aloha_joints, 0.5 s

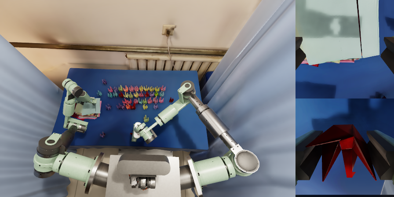R joints -6 106 -5 -97 -113 -74 44, 220 87 59, 9 18 -98, -99 7 -7, 47. L joints 49 82 -88 -108 -31 141 -36, 420 440 117, 3 -2 -100, 0 -100 2, 75. Camera -7 -8 1201, 41 0 -91, 3 -100 1
[0.850, 1.428, -1.540, -1.886, -0.544, 2.468, -0.632, 1.00, -0.099, 1.856, -0.080, -1.695, -1.979, -1.295, 0.776, 0.62]

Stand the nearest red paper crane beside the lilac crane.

[0.849, 1.424, -1.543, -1.883, -0.547, 2.467, -0.628, 1.00, 0.029, 1.724, 0.056, -1.909, -1.855, -1.404, 0.914, 0.62]
